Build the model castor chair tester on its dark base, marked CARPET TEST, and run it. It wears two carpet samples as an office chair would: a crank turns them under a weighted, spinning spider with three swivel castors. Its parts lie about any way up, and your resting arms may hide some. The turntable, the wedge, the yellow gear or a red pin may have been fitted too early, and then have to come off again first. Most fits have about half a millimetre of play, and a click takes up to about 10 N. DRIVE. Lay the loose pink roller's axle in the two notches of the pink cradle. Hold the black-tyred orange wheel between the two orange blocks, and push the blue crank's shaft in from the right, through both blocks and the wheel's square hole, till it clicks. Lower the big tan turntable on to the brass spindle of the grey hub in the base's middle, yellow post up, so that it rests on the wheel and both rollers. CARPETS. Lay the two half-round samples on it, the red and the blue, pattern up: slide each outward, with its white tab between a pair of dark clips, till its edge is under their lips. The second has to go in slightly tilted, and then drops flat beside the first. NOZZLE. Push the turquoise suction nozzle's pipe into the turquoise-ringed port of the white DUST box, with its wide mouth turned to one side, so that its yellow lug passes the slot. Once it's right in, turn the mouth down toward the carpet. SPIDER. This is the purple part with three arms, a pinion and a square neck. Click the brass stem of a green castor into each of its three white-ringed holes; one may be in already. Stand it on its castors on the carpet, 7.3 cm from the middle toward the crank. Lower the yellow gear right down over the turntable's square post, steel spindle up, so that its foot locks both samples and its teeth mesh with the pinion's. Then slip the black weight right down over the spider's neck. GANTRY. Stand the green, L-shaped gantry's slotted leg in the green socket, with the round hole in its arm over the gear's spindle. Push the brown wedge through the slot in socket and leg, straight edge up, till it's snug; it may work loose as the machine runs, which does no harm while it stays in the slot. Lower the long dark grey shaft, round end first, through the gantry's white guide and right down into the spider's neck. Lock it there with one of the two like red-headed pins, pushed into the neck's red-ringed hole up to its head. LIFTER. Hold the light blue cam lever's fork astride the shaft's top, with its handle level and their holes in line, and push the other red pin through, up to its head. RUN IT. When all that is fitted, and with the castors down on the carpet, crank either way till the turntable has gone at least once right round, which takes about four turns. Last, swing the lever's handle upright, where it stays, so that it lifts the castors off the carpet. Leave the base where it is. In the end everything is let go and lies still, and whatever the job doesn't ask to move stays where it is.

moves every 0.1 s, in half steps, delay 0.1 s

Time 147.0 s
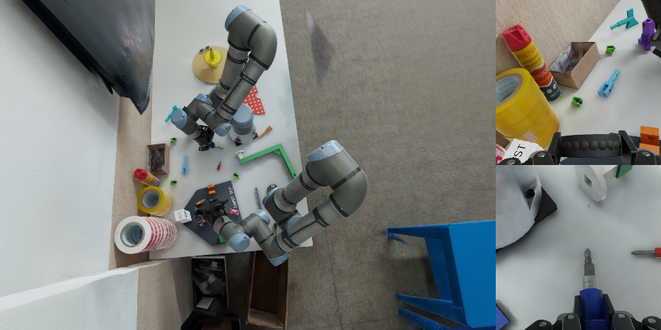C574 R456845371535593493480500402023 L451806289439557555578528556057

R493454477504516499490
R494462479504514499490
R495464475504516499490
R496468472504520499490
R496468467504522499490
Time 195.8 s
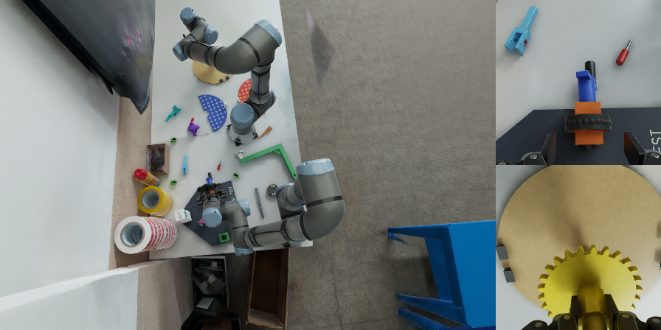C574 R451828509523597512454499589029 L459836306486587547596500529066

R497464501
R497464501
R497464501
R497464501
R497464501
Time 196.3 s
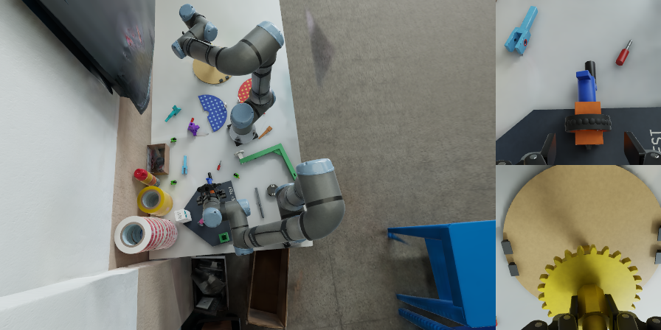C574 R451824509523597512454499589029 L459836306486587547596500529066

R497470501
R497478501
R497486501
R497490501
R497492501
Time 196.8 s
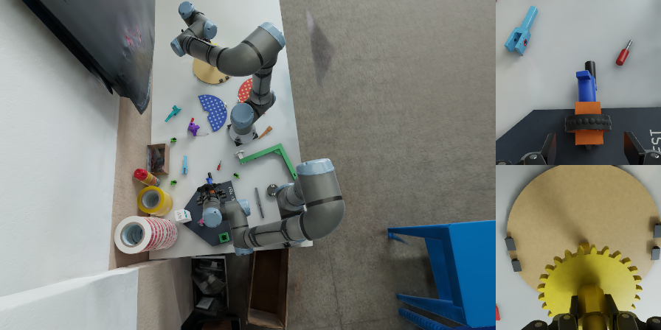C574 R451820509523597512454499589029 L459836306486587547596500529066

R497494501
R497496501
hold
hold
hold
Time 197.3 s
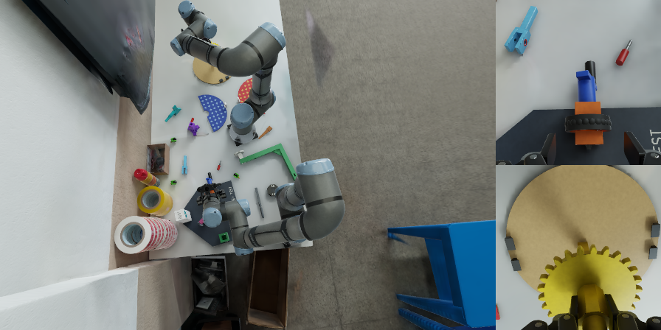C574 R451819509522597513454499589029 L459836306486587547596500529066

hold
R515478500500506500490
R530456503500510500490
R541454504500512500490
R548460507500514500490
R551472505500514500490
R551482505498514499490
R551486505498514499490
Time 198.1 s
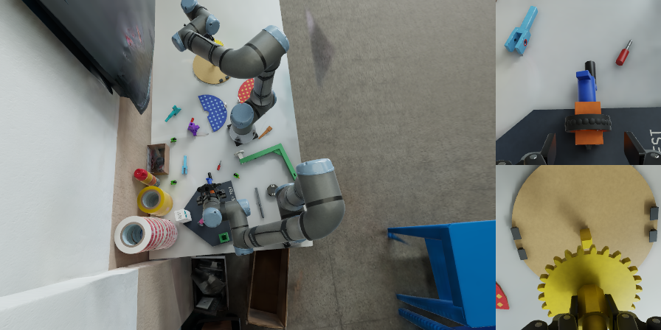C574 R456813510523597512459499591029 L459836306486587547596500529066

R551488505500514500490
R551490505500514500490
R541492504500512500490
R541494504501512498490
R542496505501512498490
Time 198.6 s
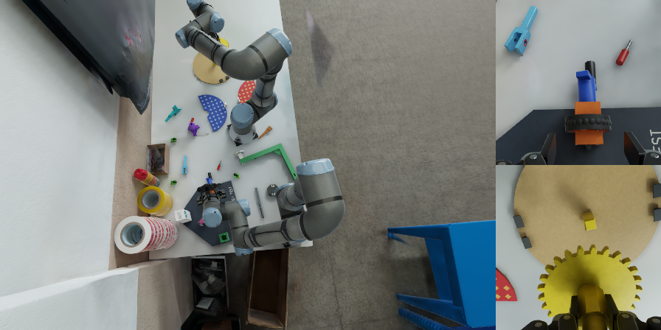C574 R463812510524597510466499594029 L459836306486587547596500529066

R546498506501514498490
R548498507500514500490
R551498505500514500490
R551498505500514500490
R551500505500514500490
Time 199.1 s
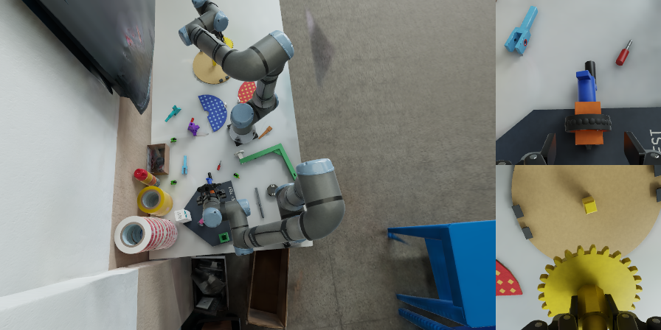C574 R469811511524597508471499596029 L459836306486587547596500529066

R543500503498512499490
R543504503498512499490
R545504504498514499490
R547506504500514500490
R549506505500514500490
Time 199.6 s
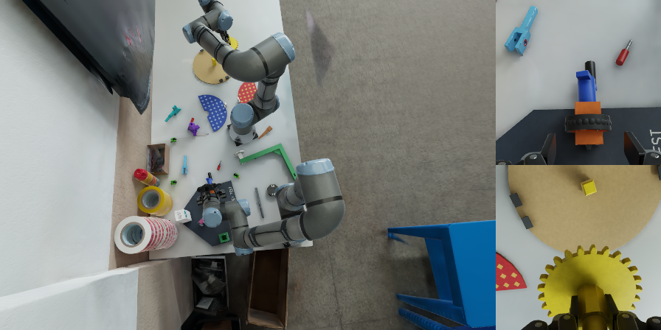C574 R476811512525597506479499598029 L459836306486587547596500529066

R549508505500514500490
R551510505500514500490
R551510505500514500490
R543508503501512498490
R541510502499512497490
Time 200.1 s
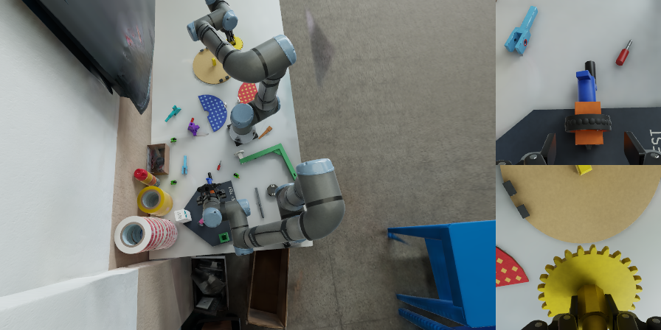C574 R483811513525597505486499599029 L459836306486587547596500529066

R543514503499512497490
R545516504498514499490
R549516505498514499490
R549518505500514500490
R549518505500514500490
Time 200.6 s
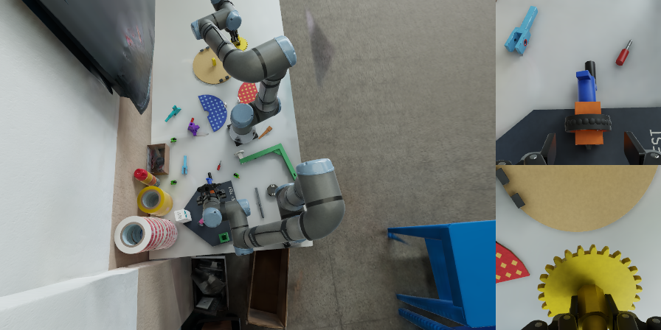C574 R490813514526597503492499600029 L459836306486587547596500529066

R549518505500514500490
R541516502500512500490
R541516502498512499490
R541518502498512499490
R543520503498512499490
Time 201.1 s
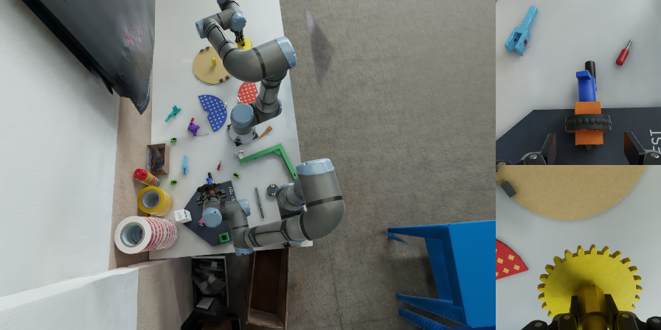C574 R496815515526597502499499600029 L459836306486587547596500529066

R545522504498512499490
R545524504500512500490
R547524504500514500490
R547524504500514500490
R539522502499512497490
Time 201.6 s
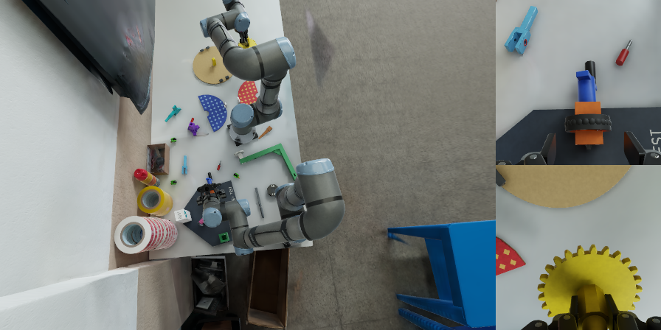C574 R503817516526597500505499600029 L459836306486587547596500529066

R537524503499510497490
R535526503499510497490
R535528503498510499490
R535528503500510500490
R533528502500508500490
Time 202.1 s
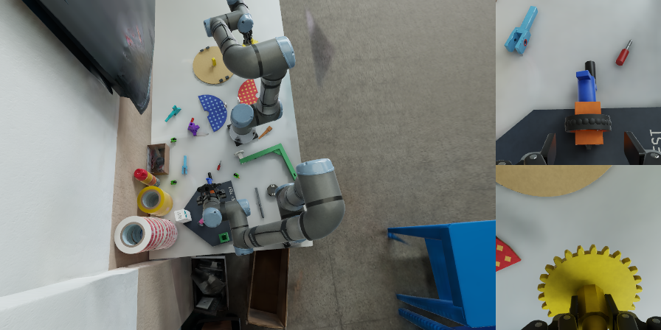C574 R508820516526596498511499599029 L459836306486587547596500529066

R529526501500508500490
R527524500500508500490
R525522500498506499490
R521520500498506499490
R517520499
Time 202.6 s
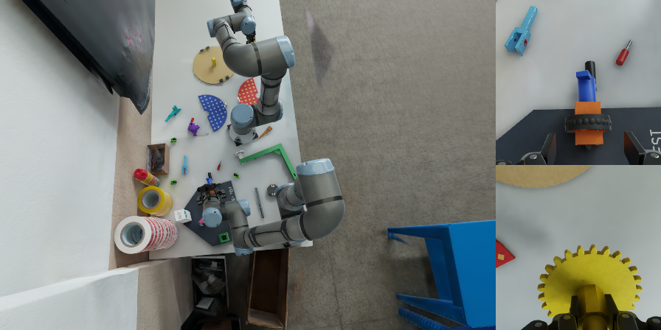C574 R512823517526596498515498599029 L459836306486587547596500529066

R511520499
R509520499
R505520497
R505520497
R503518497
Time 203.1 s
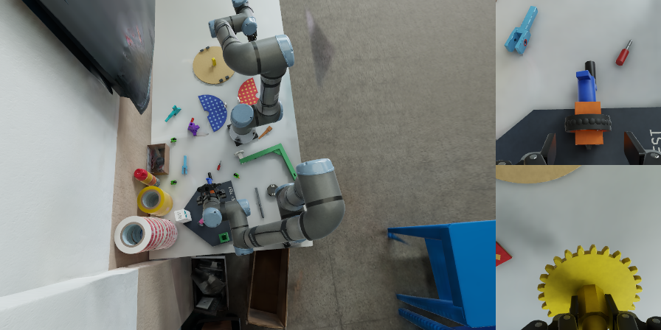C574 R514826517526596497516499599029 L459836306486587547596500529066

R503518497
R503516499
R503514499
R503514499
R503514497
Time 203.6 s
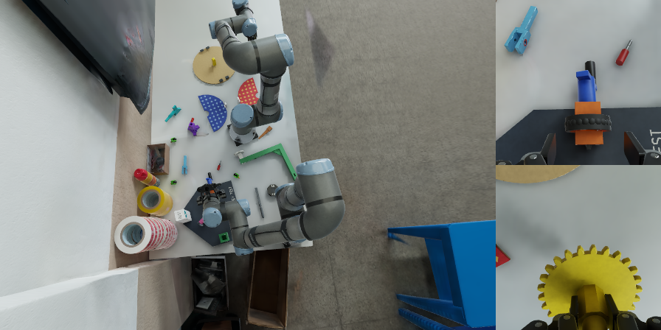C574 R514828517526596497517499599029 L459836306486587547596500529066

R503514497
R503514497
R503512497
R503512499
R503512499
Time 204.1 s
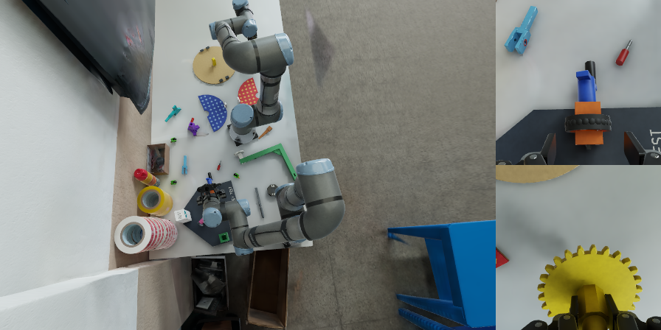C574 R514829517526596497517499599029 L459836306486587547596500529066

R503512499
R503512497
R503512497
R503510497
R503508497
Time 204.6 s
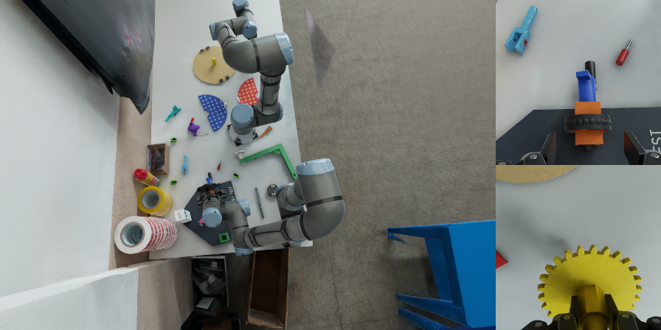C574 R514830517526596497517499599029 L459836306486587547596500529066

R503506497
R503504499
R503504499
hold
hold
hold
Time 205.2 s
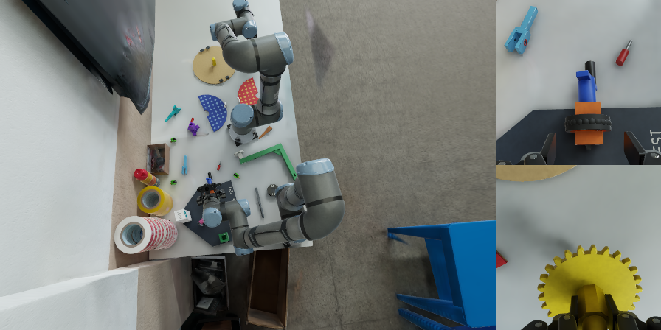C574 R514831517526596496517499599029 L459836306486587547596500529066

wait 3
R500500500
R500502500
R500504500
R500506500
R500508500502502501490
R500508500
R500508500
R500508500
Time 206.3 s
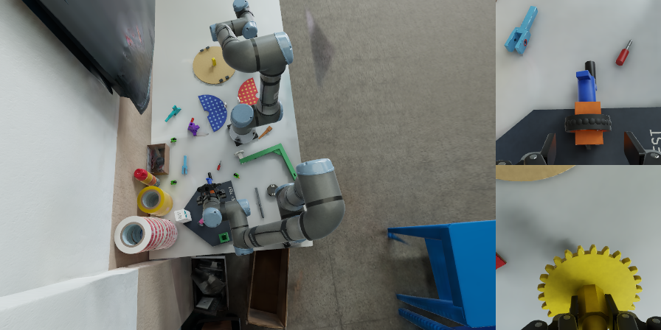C574 R514832517526596497517499599029 L459836306486587547596500529066

R500510500
R500510500
R500510500
R500508500
R500508500
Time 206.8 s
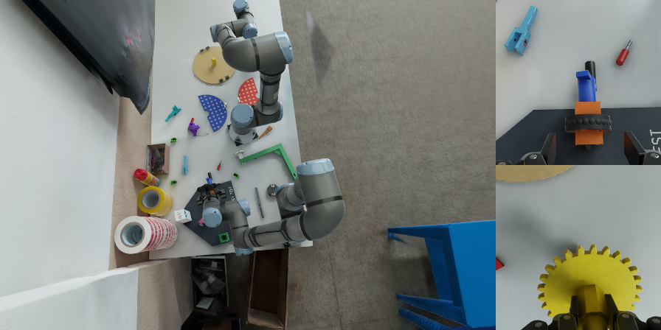C574 R514833517526596497517498598029 L459836306486587547596500529066

R500508500
R500508500
R500508500
R500508500
R500510500
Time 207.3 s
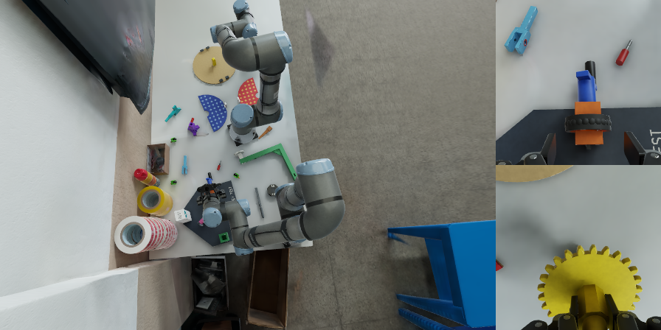C574 R514834517526596497517498598029 L459836306486587547596500529066

R500508500
R500508500
R498508499
R499508497
R499508497
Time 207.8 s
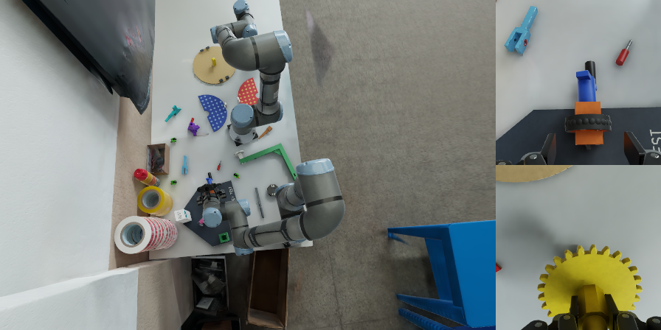C574 R514835517526596497517498598029 L459836306486587547596500529066

R500508500
R500508500
R500508500
R498508499
R498506499
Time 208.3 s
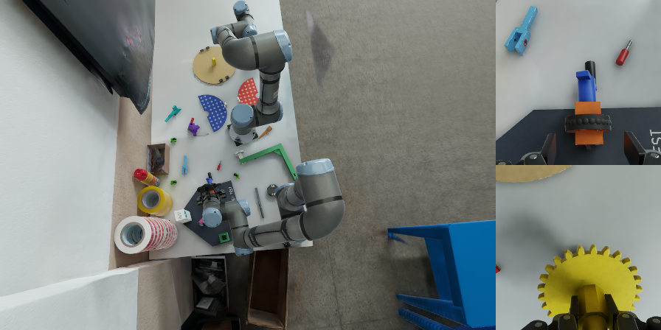C574 R514836517526596497517498598029 L459836306486587547596500529066

R498504499
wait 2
R500500500
hold
R500498500
hold
R500498500500500500514
R500498500500500500514
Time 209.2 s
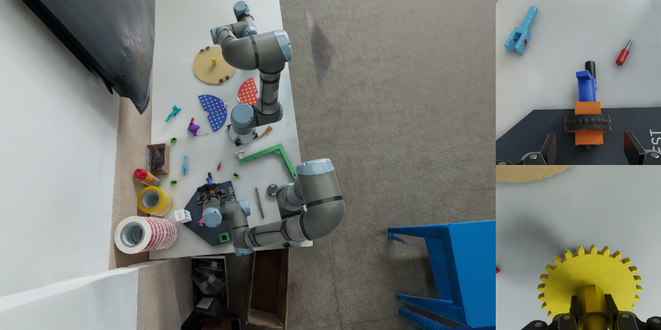C574 R514837517526597497517498598029 L459836306486587547596500529066

R500498500500500500514
R500498500500500500514
R500498500500500500514
hold
hold
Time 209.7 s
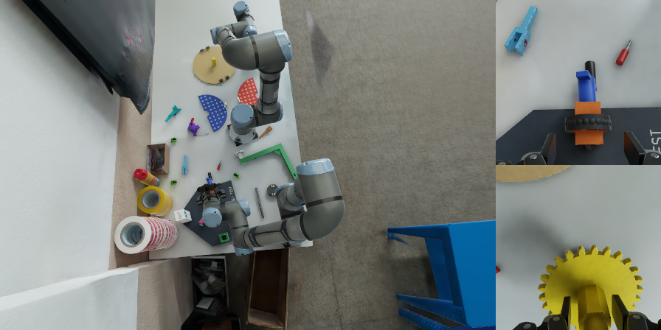C574 R515837517526596497517498598043 L459836306486587547596500529066

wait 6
R496488499
R492474500
R483440501
R474410502
R476420503
R483440501
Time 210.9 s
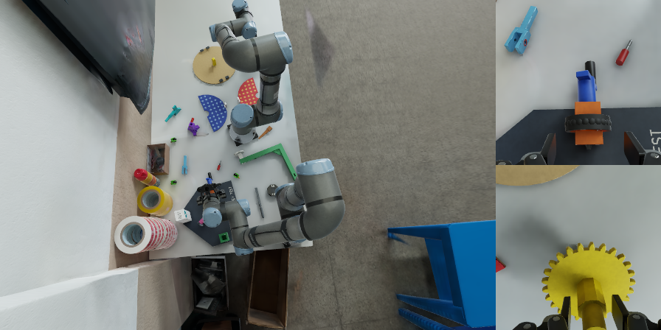C574 R513830517526596497517498598043 L459836306486587547596500529066

R489464501
R494482500
R496492499
R498496499
hold
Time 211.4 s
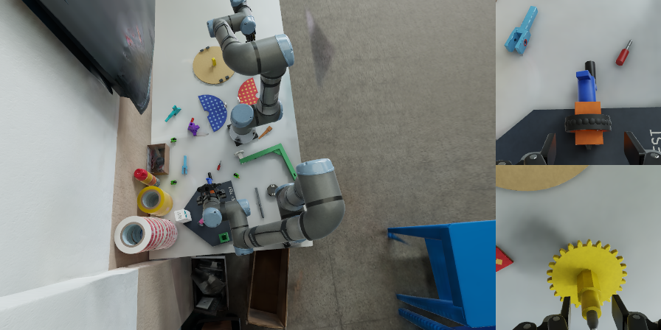C574 R511825517526596497517498598043 L459836306486587547596500529066

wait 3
L505492491498498499500
L507486483499496497500
L512478474497494497500
L514472469495492496500
L515470467495492496500
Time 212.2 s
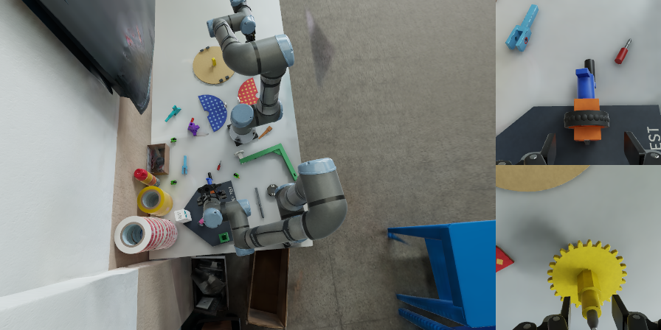C574 R511824517526597497517498598043 L460835305486587547595500530066

L515468465495492496500
L515468465495490496500
L515468465495490496500
L516468463495490496500
L516468463495490496500
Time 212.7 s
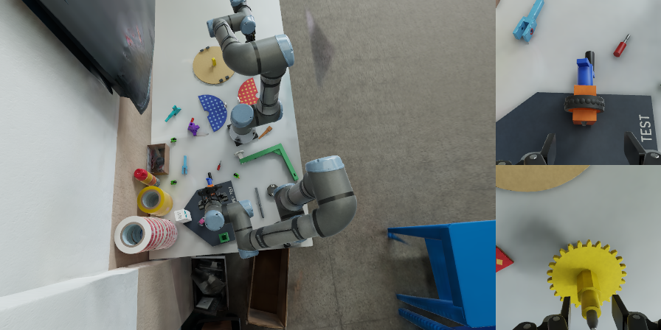C574 R511824517526597497517498598043 L462830300485589544594499534066

L516468463493492496500
L516468463493492496500
L516468463493492496500
L516468463495490496500
L516468463495490496500
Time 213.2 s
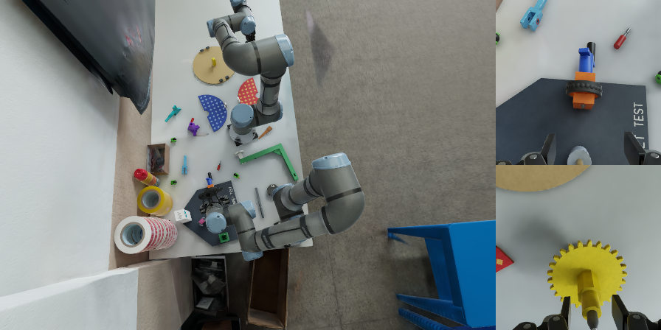C574 R511824517526597497517498598043 L465826295486590540592498538066

L516470463495490496500
R490502499499496502493 L516470461495490496500
R480502498499494502493 L516470461493490496500
R470504495499490504493 L516470461493490496500
R461502496499488504490 L516470461493490496500
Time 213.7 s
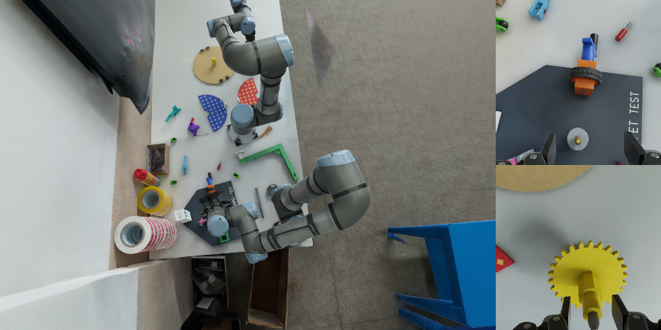C574 R511825517526597497516499599041 L467821289485592537590497543066

R458502495500486506500 L518472462494490494500
R456500494500486506500 L518472462495490494500
R456502494500486506500 L518472462495492494500
R456502494500486506500 L516472461495492496500
R456502494500486506500 L516472461493492496500
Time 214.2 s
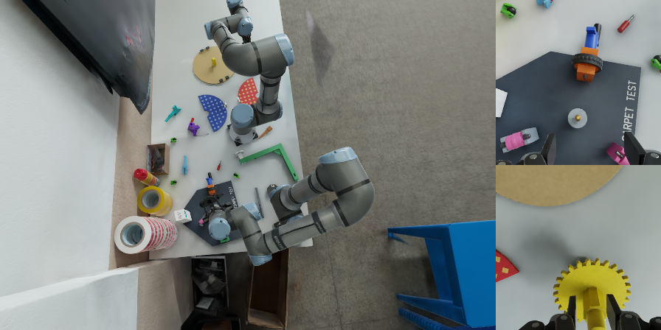C574 R505825516523597498510500600033 L470817283486593533588496548066

R456500494500486506500 L516472461493490496500
R456500494500486506500 L519472460493490496500
R456500494500486506500 L519472460493490496500
R456500494498484506500 L519472460493490496500
R456502494499484504500 L519472460493490496500
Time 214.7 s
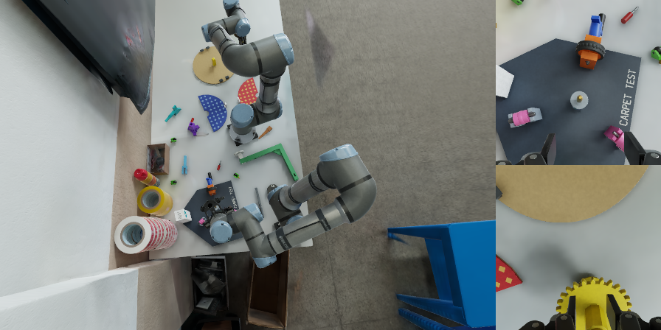C574 R498826515521598499503500600033 L473813278487595529585496552066

R456502494499484504500 L519474460495490496500
R456502494501486504500 L519474460495490496500
R456500494500486506500 L519474460495490496500
R456500494500486506500 L517476459493490496500
R456500494500486506500 L517476459493490496500
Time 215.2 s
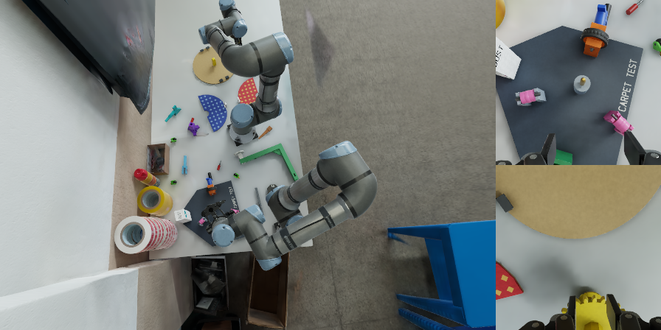C574 R492827514519598500495501600033 L475809272488596526582496556066

R456500494500486506500 L519476460494490494500
R456502494500486506500 L520476458494490494500
R456502494500486506500 L520476458494490494500
R456502494498486506500 L520476458493490496500
R456502494498486506500 L520476458493490496500
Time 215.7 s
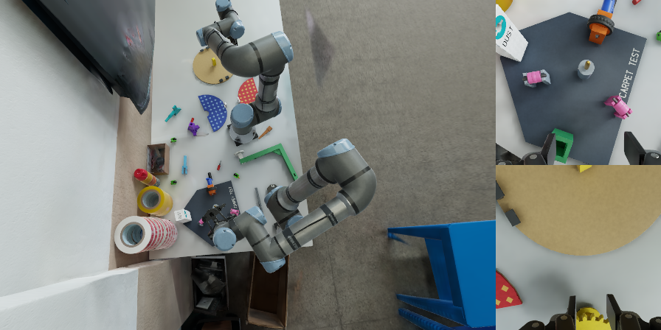C574 R486827513515599501488501599033 L478806266489597522579495561066

R456500494498486506500 L520478458493490496500
R456502494500484506500 L520478458493490496500
R456502494500484506500 L520478458493490496500
R456502494500484506500 L520480458493490496500
R456502494500486506500 L520480458493490496500
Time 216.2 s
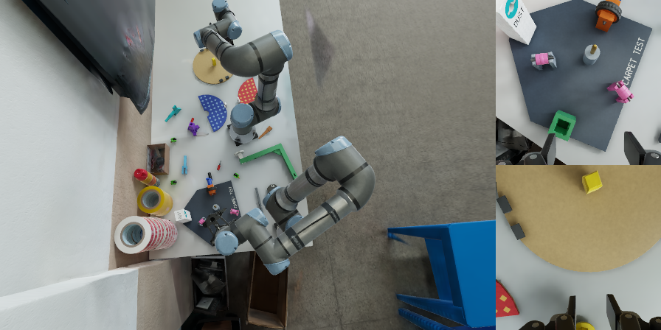C574 R479828513513599501480502598033 L481803259490598518576496565066

R456502494498486506500 L520480458494490494500
R456502494498486506500 L520480456494490494500
R456502494498486506500 L520480456494490494500
R454502494499486504500 L520480456493490496500
R454502494500486506500 L520482456493490496500
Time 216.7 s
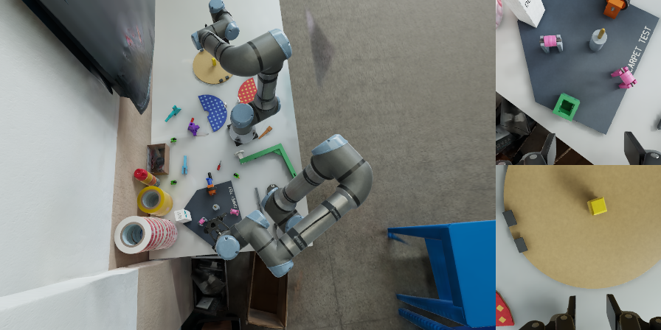C574 R473828511510600501473502596033 L484800253492599514572496569066

R454502494500486506500 L520482456493490496500
R456502494500486506500 L520482456493488496500
R456504494498486506500 L522482457493488496500
R456504494498484506500 L522482457493488496500
R456504494498484506500 L522484457494488494500
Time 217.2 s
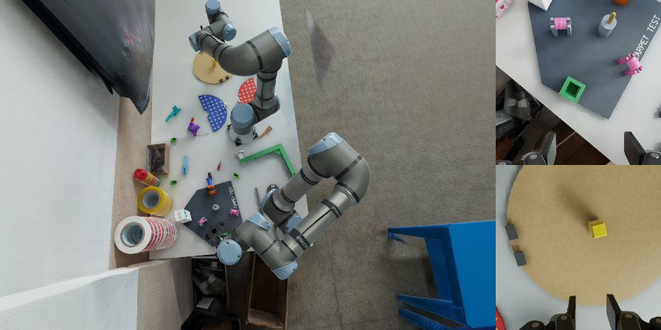C574 R467829511507600501466501594033 L487797246494599510568497573066

R456502494501486504500 L520484458494490494500
R465500497501488504500 L515488467495492496500
R465500497501490504500 L514488469495492496500
R470500497499490504500 L513490471495492496500
R470502497499490504500 L513492471495492496500
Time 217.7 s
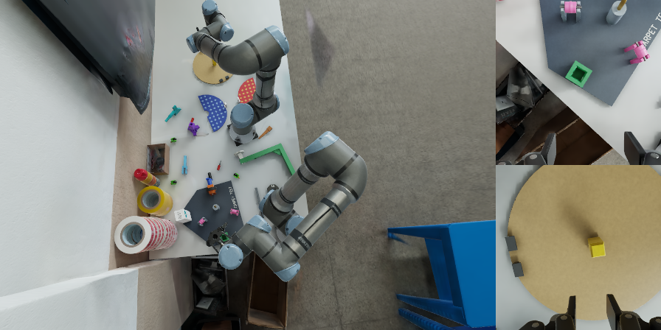C574 R461829510504600501460501592033 L490795241496600507564497576066

R470500497499490504500 L513492471495492496500
R469500499501492504500 L513492471497494497500
R471500497501492504500 L513492473497494497500
R473500498501492504500 L512494476497494497500
R477500499499494502500 L511494478497496497500
